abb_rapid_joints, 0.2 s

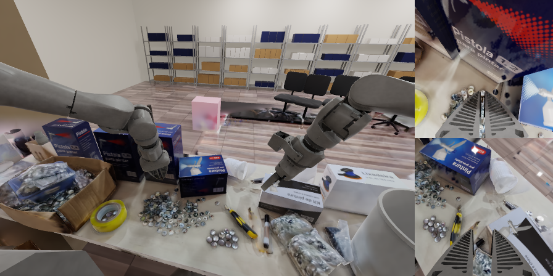R joints -2 -78 -84 -126 111 -66 -26, 220 -208 172, 29 22 -93, 61 -79 1, 40. L joints -27 52 135 -112 -160 0 51, 315 221 122, 34 4 -94, 37 -93 10, 7. Base. Camera -229 25 635, 86 -1 -51, 0 -100 1
T_ROB_R: MoveAbsJ [-2.4,-78.2,-83.9,-125.9,111.3,-66.2,-26.0], vmax, fine, tool0;
T_ROB_R: g_MoveTo 40.5;
T_ROB_L: MoveAbsJ [-26.6,51.7,134.9,-111.9,-159.6,0.0,51.3], vmax, fine, tool0;
T_ROB_L: g_MoveTo 7.4;
Set_base [0.0,0.0,0.0];

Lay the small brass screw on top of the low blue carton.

T_ROB_R: MoveAbsJ [-3.5,-76.4,-85.7,-127.7,115.7,-62.5,-33.5], vmax, fine, tool0;
T_ROB_R: g_MoveTo 41.3;
T_ROB_L: MoveAbsJ [-30.9,51.8,136.0,-113.5,-161.3,1.3,52.1], vmax, fine, tool0;
T_ROB_L: g_MoveTo 2.8;
